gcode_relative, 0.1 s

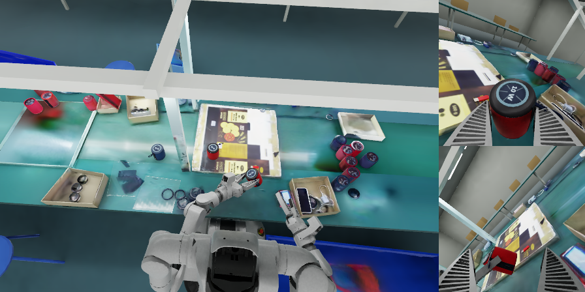R 326 -260 209, 93 33 -17, 10 -66 -75, 119. L 446 -101 148, 63 -69 -36, -57 -72 40, 76. Camera -106 44 1336, 53 3 -85, 9 -100 2

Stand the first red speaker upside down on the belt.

T1 G91 G1 X4.4 Y7.4 Z-3.6 A7.6 B1.0 C2.4 S119.0
T2 G91 G1 X-3.0 Y-3.2 Z9.1 A-6.7 B2.3 C2.7 S35.1
